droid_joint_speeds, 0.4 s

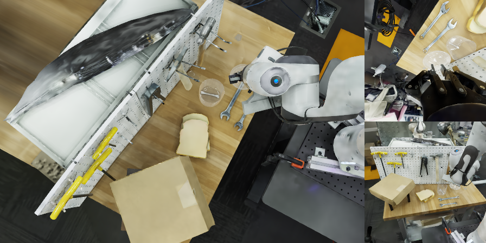R joints 64 10 -65 -155 -35 169 80, 449 -30 169, 21 -25 -95, 75 66 -1, 26. Camera 461 383 1410, 7 -14 -99, -88 -48 0

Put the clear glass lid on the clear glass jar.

[-0.14, 0.09, 0.45, 0.21, 0.51, -0.17, -0.21, 1.00]
